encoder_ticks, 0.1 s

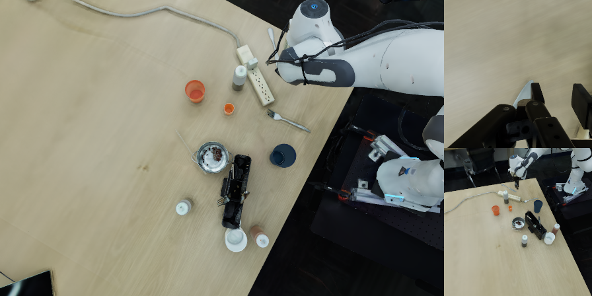R joints 6 34 -26 -118 24 141 -13, 522 -192 90, -9 4 -99, 42 91 0, 31. Camera 585 283 1034, 3 -11 -99, -90 -44 2
2113,2430,1758,701,2327,3654,1902,31

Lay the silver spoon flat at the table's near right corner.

2063,2511,1751,828,2364,3618,1975,30
